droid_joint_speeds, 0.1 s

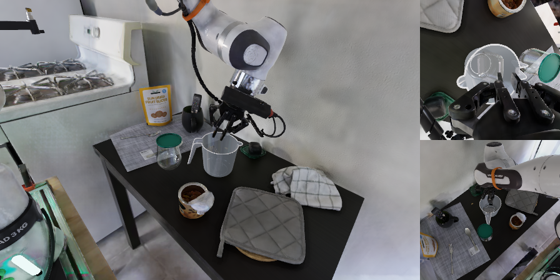R joints -33 25 24 -110 2 115 -51, 539 -59 153, -26 26 -93, -59 72 37, 24. Camera 104 -442 507, 60 58 -54, 71 -70 3

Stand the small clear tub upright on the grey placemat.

[0.00, 0.01, -0.01, 0.01, 0.02, 0.00, -0.01, 0.73]
